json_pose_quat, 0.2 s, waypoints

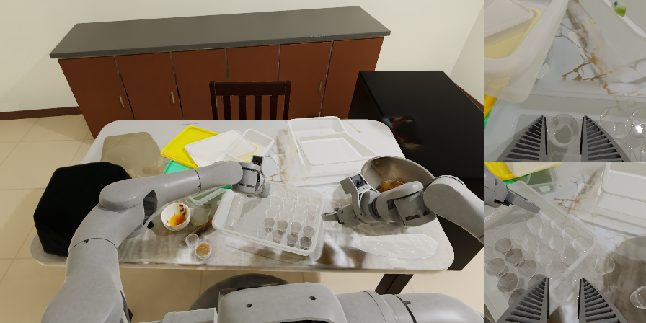R 452 -273 129, 55 21 -81, 35 -94 0, 41. L 655 -74 41, 56 -20 -81, -34 -94 0, 51. Camera -112 41 914, 73 -5 -68, -9 -100 -3
{"right": {"position": [0.452, -0.273, 0.129], "rotation": [0.055, -0.936, -0.168, -0.305], "gripper": 0.041}, "left": {"position": [0.655, -0.074, 0.041], "rotation": [0.052, 0.937, -0.163, 0.306], "gripper": 0.051}}

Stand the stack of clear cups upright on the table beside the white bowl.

{"left": {"position": [0.650, -0.075, 0.059], "rotation": [0.052, 0.937, -0.163, 0.305], "gripper": 0.053}}
